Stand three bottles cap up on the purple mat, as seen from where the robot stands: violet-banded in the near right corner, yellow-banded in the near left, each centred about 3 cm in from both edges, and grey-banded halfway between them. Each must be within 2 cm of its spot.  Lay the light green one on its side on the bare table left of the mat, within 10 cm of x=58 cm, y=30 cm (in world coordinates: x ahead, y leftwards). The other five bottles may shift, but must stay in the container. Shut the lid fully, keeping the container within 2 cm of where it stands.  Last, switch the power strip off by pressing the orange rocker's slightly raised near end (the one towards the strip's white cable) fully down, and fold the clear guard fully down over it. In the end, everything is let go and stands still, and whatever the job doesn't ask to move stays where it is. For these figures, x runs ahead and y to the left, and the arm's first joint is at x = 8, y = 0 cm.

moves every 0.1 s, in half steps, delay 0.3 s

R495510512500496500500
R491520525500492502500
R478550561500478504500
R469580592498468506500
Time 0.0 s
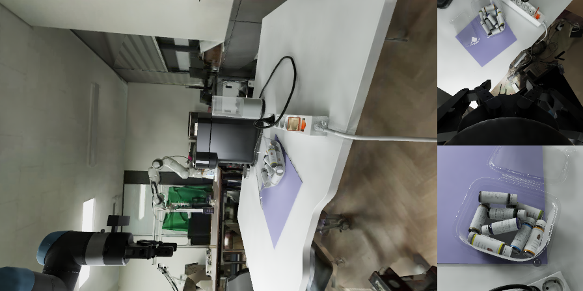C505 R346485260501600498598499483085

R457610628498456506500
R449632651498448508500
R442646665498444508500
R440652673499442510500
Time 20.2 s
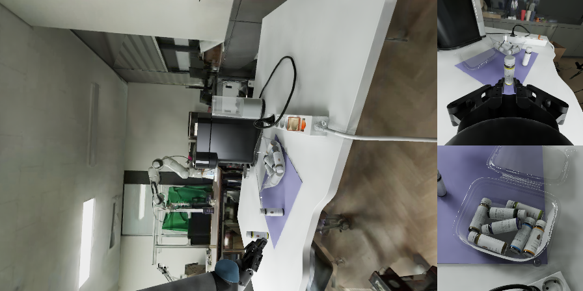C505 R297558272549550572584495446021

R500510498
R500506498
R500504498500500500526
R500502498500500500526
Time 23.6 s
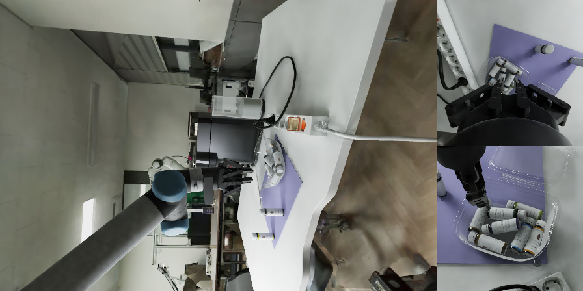C505 R334542319495599515424505436026

R507502510502506504500
R504500506
R504500504
hold
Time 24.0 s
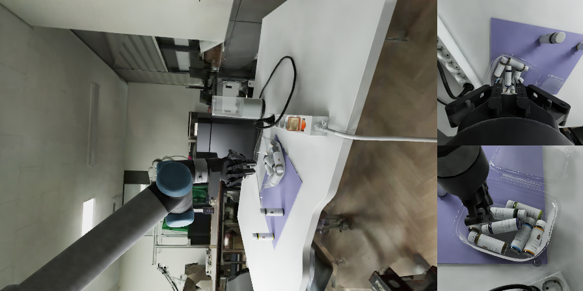C505 R337543324488598516417499445026

hold
hold
hold
hold
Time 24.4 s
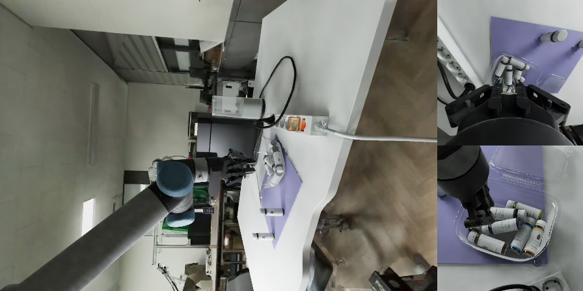C505 R338543325487598517416498446026

hold
R498504500504500504500
R500510500510500509500
R500522500525500521500
R502532498536502532500
R500540498544502537500
R500542498548504539500
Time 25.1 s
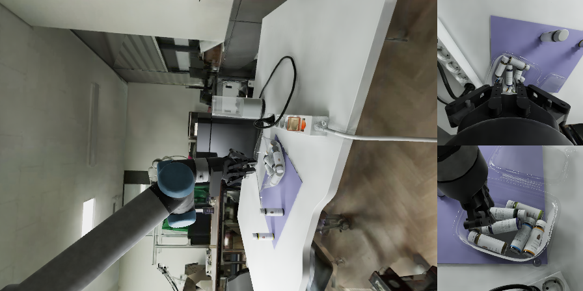C505 R338544325486597519416498446026

R496548504538502532500
R492554508531502526500
R487554511519500517500
R485554515512500509500
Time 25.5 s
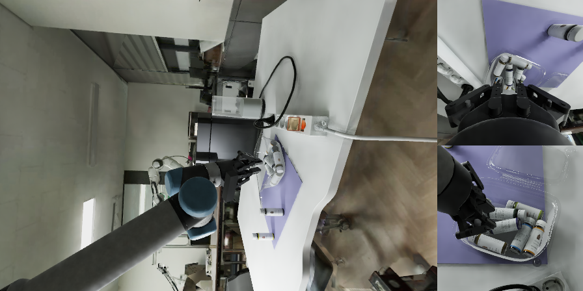C505 R338549325473590534416495446026

R487546515506500504500
R487538513
R491526510
R494514508
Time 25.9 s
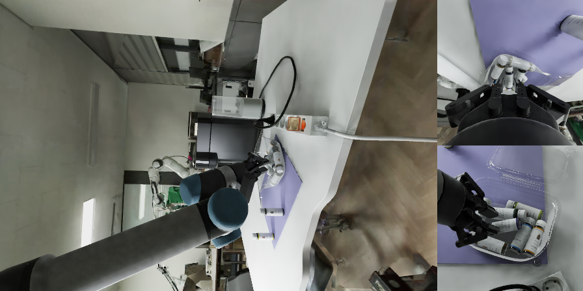C505 R336555326465583543416493446026

R496506506
R498502504
R498500504
R498500504
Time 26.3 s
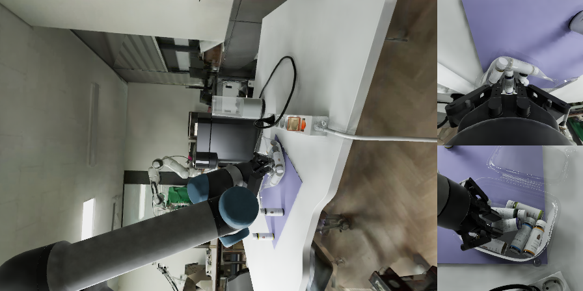C505 R336559327465583544416493446026

R498498504
hold
hold
hold
hold
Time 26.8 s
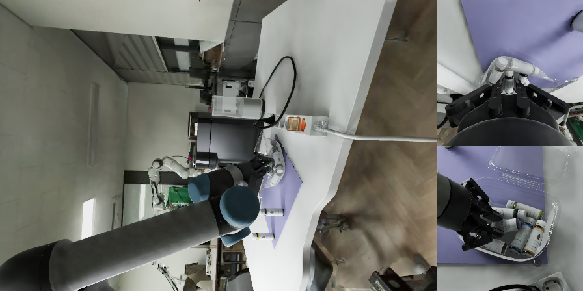C505 R335559327465583544416493446026

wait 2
R500500498500500500474
R500500498500500500474
R500500500500500500474
R500502500
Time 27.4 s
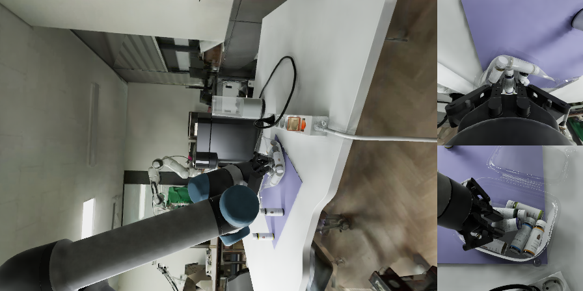C505 R335559328465583544416493446026

R504492496500500500478
R506482492500500500478
R511464487500500500478
R515446483
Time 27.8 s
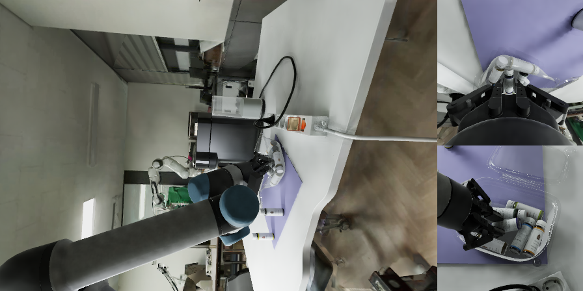C505 R335559328465583544416493446022

R517428481
R519416481
R517422483
R515434487
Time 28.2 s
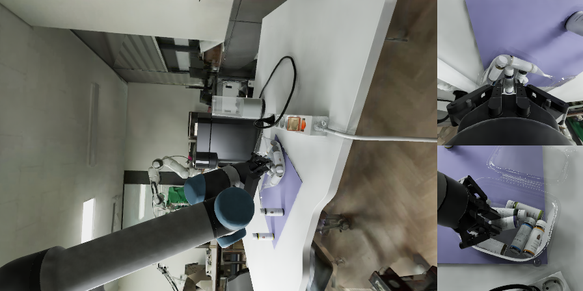C505 R336556326465583544416493446022

R511454491
R506472494
R504484496
R502490498
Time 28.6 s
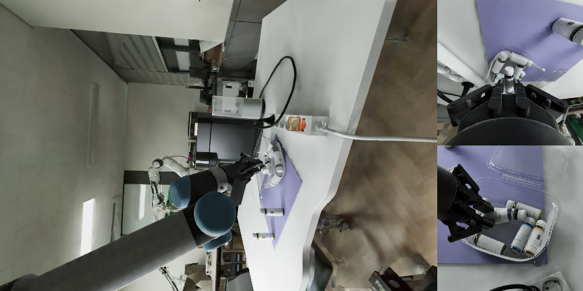C505 R338547324465583544416493446022

R502494498
R502496500
hold
hold
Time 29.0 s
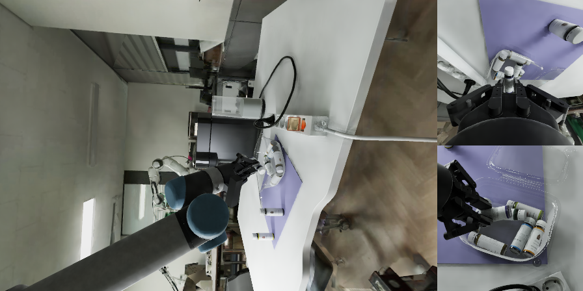C505 R338544324465583544416493446022

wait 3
R502498496494506506490
R507494490485512509490
R519482479467526522490
R530472470448540533490
R545464456425560550490
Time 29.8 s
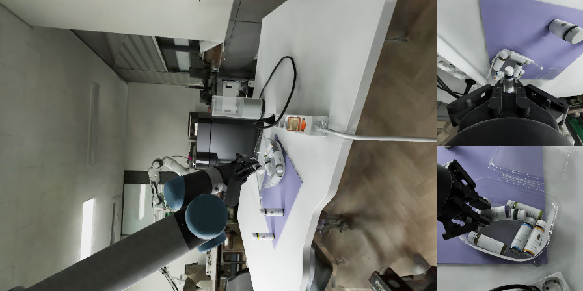C505 R339544324465583544416492447022

R555456447406576563490
R562460439394590570490
R564462438385600576490
R564474438381604575490
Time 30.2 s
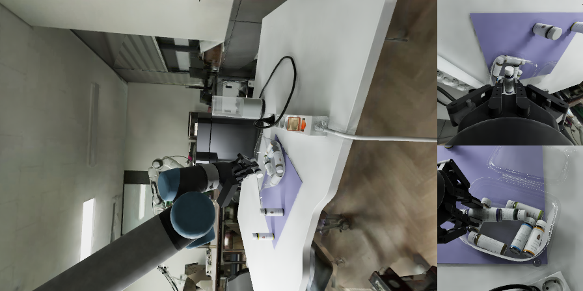C505 R342542320460586533411472463022

R561484441379606575490
R557500447377606575490
R553512453377606577490
R546530461375604577490
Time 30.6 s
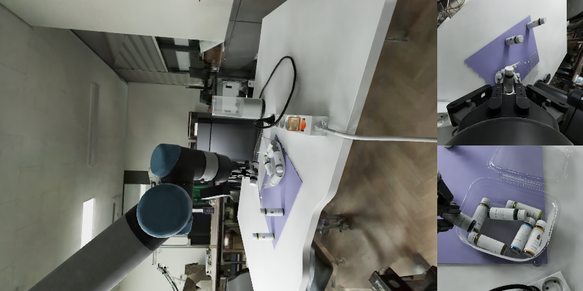C505 R350538312443581512421441519022

R540544466375604577490
R532558474386594572490
R523568481394584566490
R517568487415566555490
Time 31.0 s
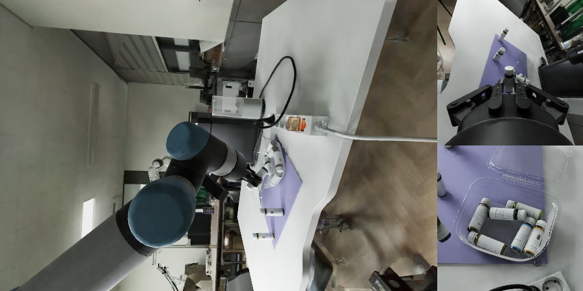C505 R356539306423563505461447576021

R511564491431552544490
R506556494452536531490
R504552496469524520490
R502546496481514511490
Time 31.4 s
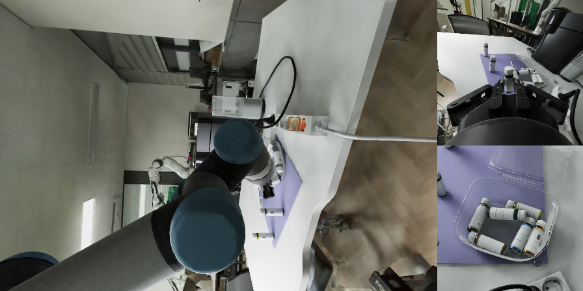C505 R359546303411543512504482598021

R500542498490508505490
R500530498494504504490
R498522498
R498514500
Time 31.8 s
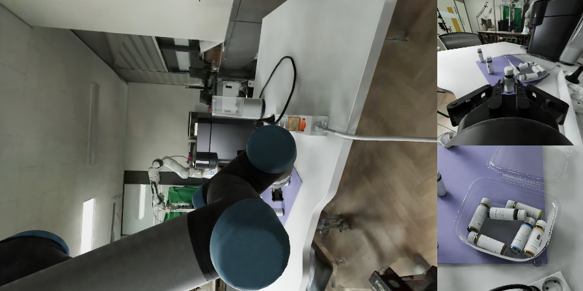C505 R360552303408536517517498599021

R498508500
R498506500500500500525
R498504500500500500525
R498504500500500500525
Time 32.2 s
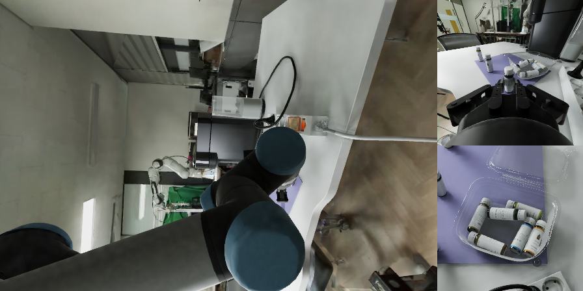C505 R360555303408536517518500598021

R498504500500500500525
R498502500500498500516
hold
hold
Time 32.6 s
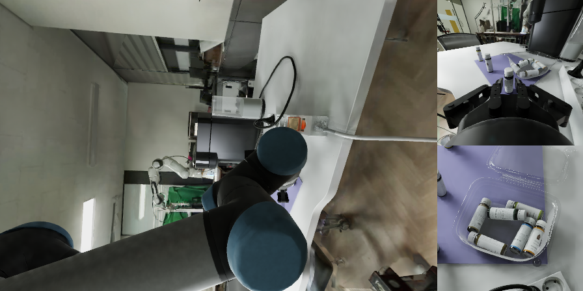C505 R360555303408535517519500598038

hold
hold
hold
hold
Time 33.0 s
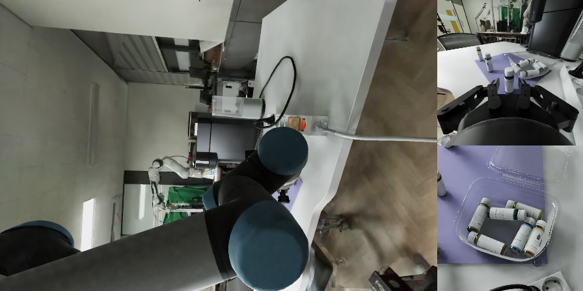C505 R360556303408535517518500598046

R514490497
R526480496
R536458494508492494500
R544438495517484491500
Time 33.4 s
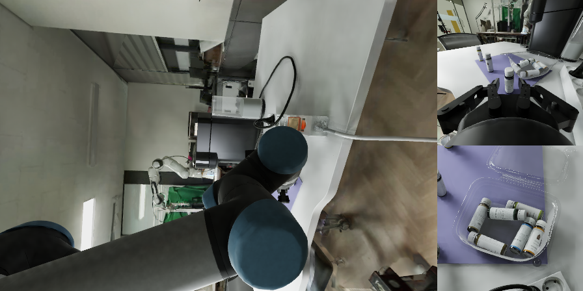C505 R360556303408535516518500598046

R532420502537464480500
R520408507554448473500
R497414516574424464500
R479422523589406459500
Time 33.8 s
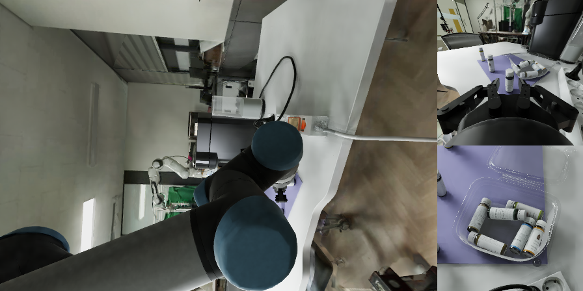C505 R363552302408536514514497599046

R462436530599392458539
R450450535605382458539
R439462543606374462539
R431474548606370464538
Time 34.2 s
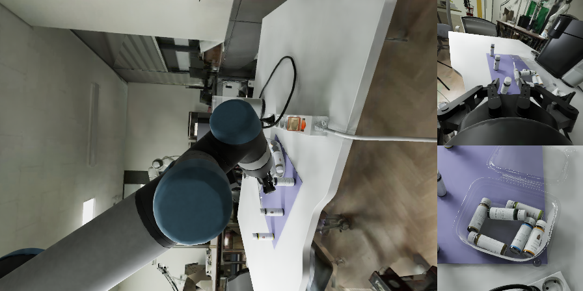C505 R364542303412547500485471594046

R423484554604366468523
R416492559602364470508
R410502563598360472500
R406510567596358473500
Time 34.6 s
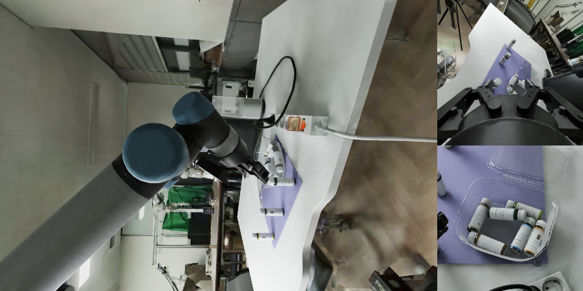C505 R357538308426565482438443554081

R402520568592354475500
R400526570588352475500
R398532572584350475500
R398536572580350473500
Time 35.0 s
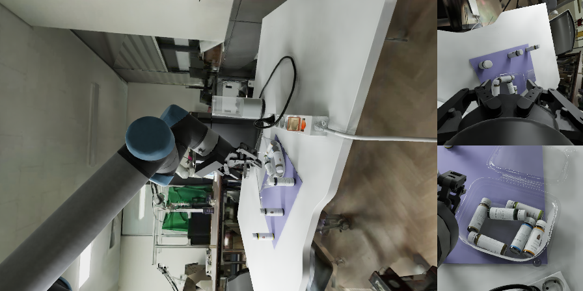C505 R347538315448582476418444486085

R402538570576354472500
R408540569570360470500
R418536559560376473500
R431534552552392475500
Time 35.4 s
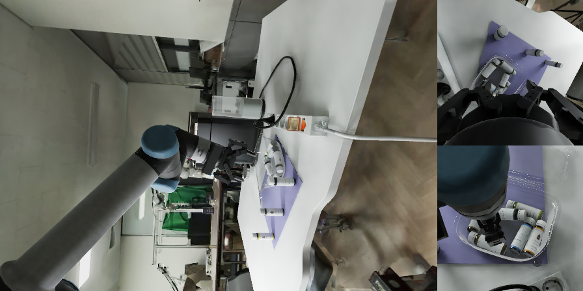C505 R335541323471594482443468424085

R448526539539418480500
R460520530529438486500
R475512519519462491500
R485508511510478495500
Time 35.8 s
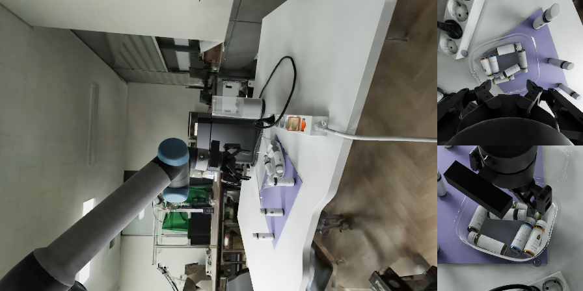C505 R325546330488599497490496401085

R492506506506488498500
R496504502502494498500
hold
hold
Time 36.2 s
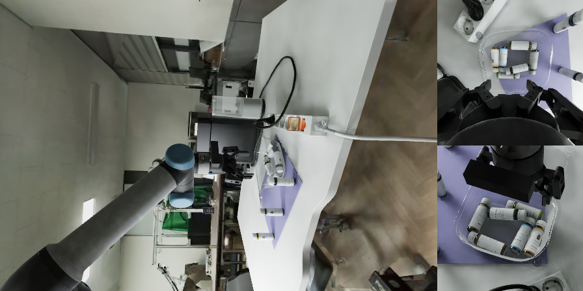C505 R321547333493600505510506401085

hold
hold
hold
hold
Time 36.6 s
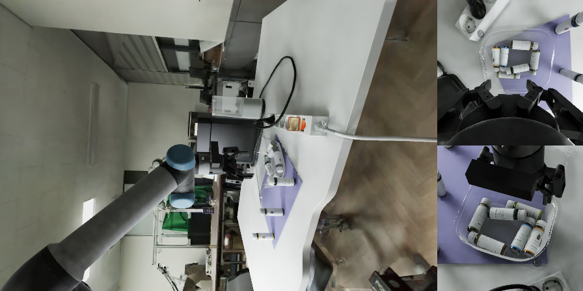C505 R321548333493600505512506401085

R502510500502500506500
R502518500505500512500
R504540500507500520500
R504558500510500529500
R500570500509500525500
R498574502507500520500
R494568502505500512500
R494560504502500508500
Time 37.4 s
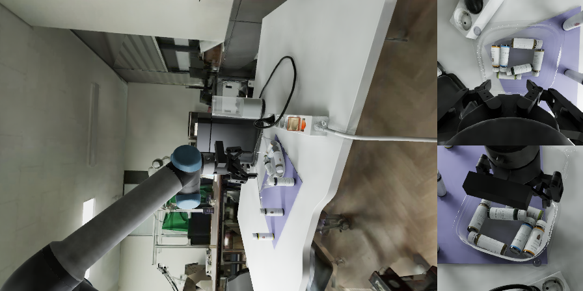C505 R321552334486599508512510401085

R494550504
R496540502
R498528502
R498518500
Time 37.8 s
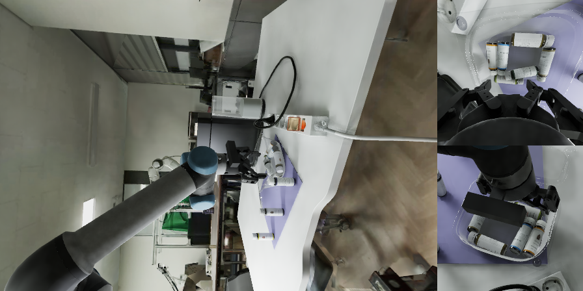C505 R320560334479597511511513402085

R500510500
R500504500
hold
hold
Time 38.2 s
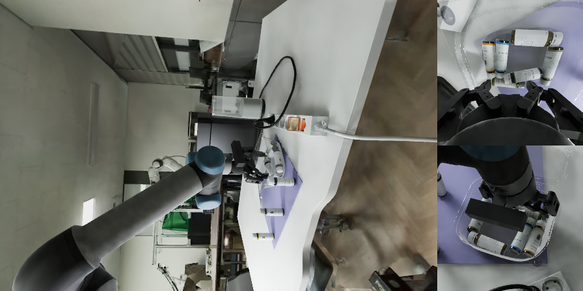C505 R319564334479597510511513402085

hold
R500500494496498496500
R501500490492496494500
R501500486491496489500
R501500484489494487500
R501498488491496489500
R500498492494498494500
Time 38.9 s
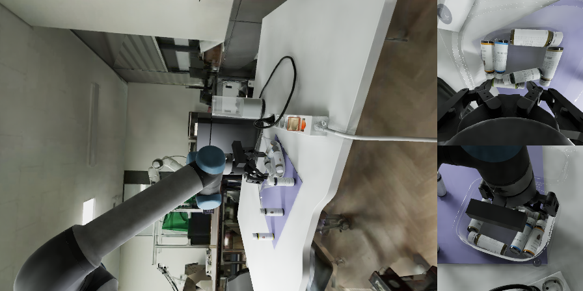C505 R319564334480597509512512401085

R500498496496498496460
R500498498498498498460
R500498498500498500460
hold
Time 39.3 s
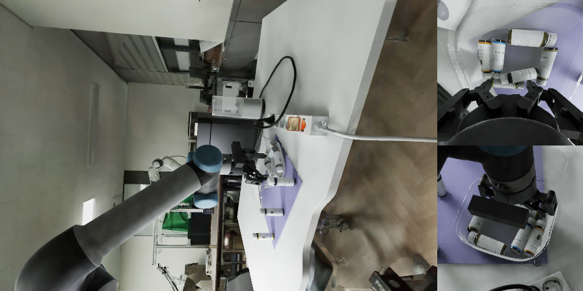C505 R320564332484599505514507401085

R502486498500500500460
R504474496500500500460
R504450492500500500460
R503428490
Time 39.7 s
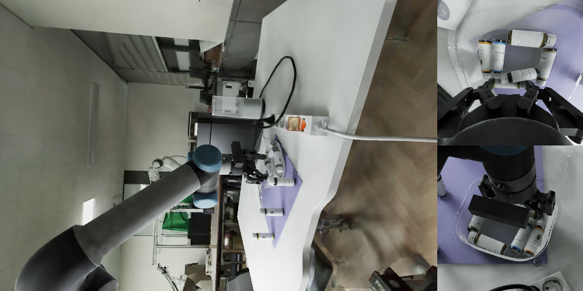C505 R320564332484599504514507401075

R499404488
R493388484
R493398486
R491410487
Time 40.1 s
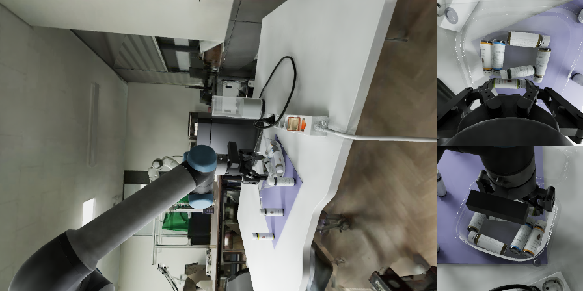C505 R320560331484599504515506401075

R494438494
R496458496
R498474500
R498484500
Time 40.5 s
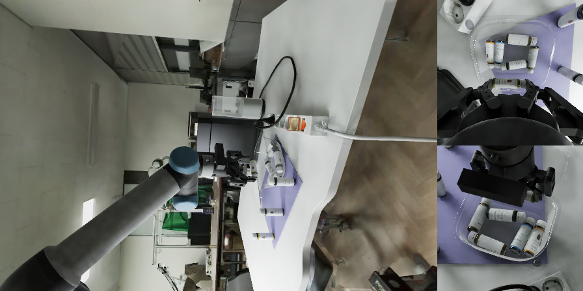C505 R319549329484599504515506401075

R498488502
R498492502
R500492502
R500494502
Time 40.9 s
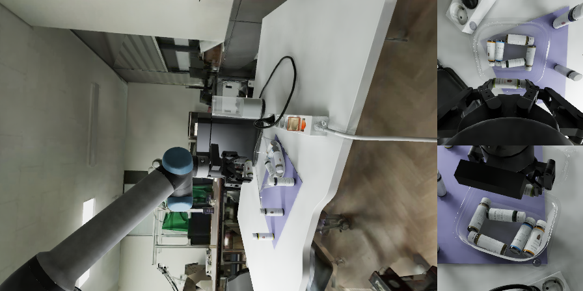C505 R319545329484599504515506401075

hold
hold
hold
hold
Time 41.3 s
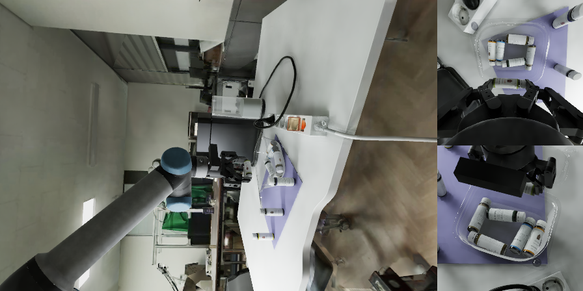C505 R319544329484599504514507401075

hold
R489502485
R478500473498502498490
R448498435
R420496401496506496490
R390496363496508494490
R369496338494510492490
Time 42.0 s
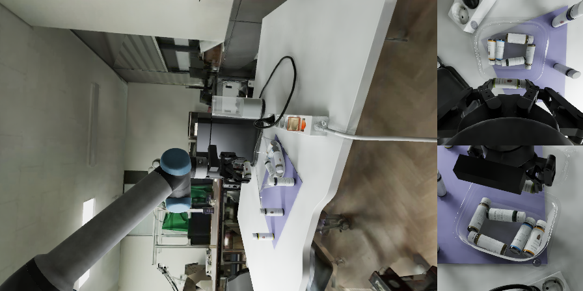C505 R318544328484599504514507401075

R354500321495510490490
R349504311495512490490
R345512307497512488490
R345518305497512488490
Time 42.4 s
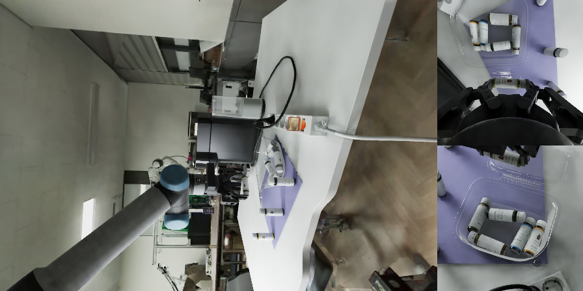C505 R305543314486599503511505401075

R345530305499514488490
R347538307501514488490
R354562317503516488490
R364582326505516486490
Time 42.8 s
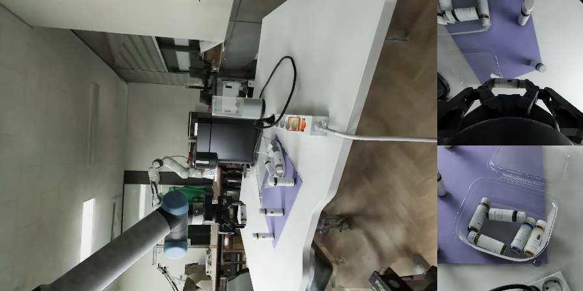C505 R287544292491600502507502400075

R390594359505514488490
R412600387505512490490
R442590423504508494490
R463576450502506496490
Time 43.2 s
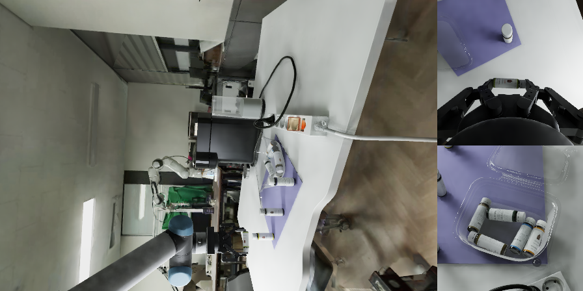C505 R269550270497600503500503400075

R480562471
R489552485
R494538492
R498528496
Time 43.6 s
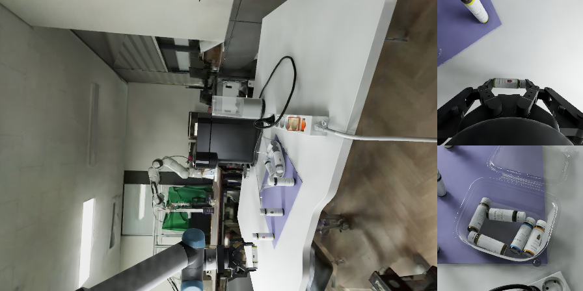C505 R260560259500600505497505400075

R500518496
R502514498
R502510498500500498514
R502506498500500498510
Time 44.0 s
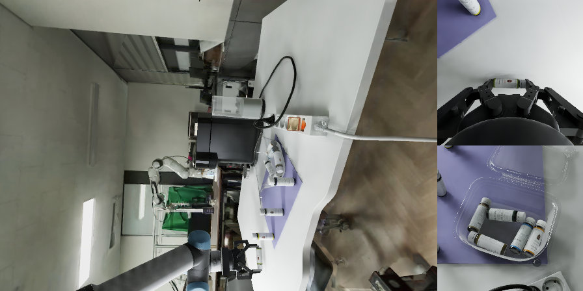C505 R259564258500600505496505400075

R502504498500500498510
R502500498500500500510
R502500498500500500507
hold
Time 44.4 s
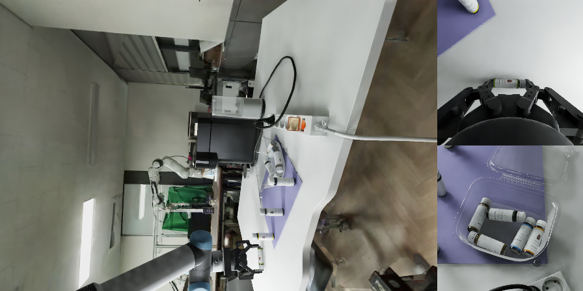C505 R259566258500600505496505400076

hold
hold
hold
hold
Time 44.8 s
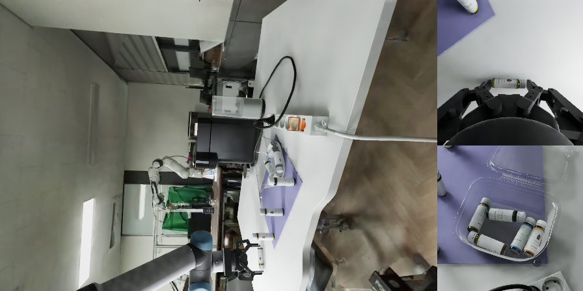C505 R259566257501600505496505400085

R498482502
R498466502
R502452506502502500500
R503440510504502498500
R522442535518512495500
R541444560530520494500
R570442600543528490500
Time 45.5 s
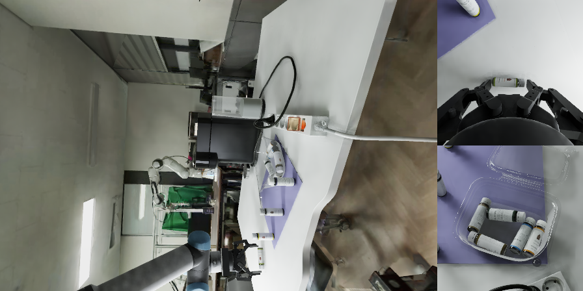C505 R260563257501600505496505400085

R595440632551534489500
R613436657555538487500
R624432671555540487500
R630430678555540487500
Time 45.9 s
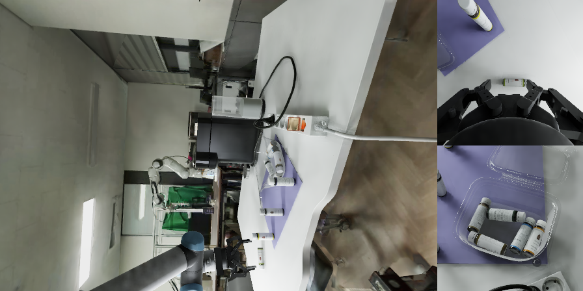C505 R264557264504599516489516402085

R632430680553540487500
R623436665549538487500
R612440649543534488500
R588454615535528490500
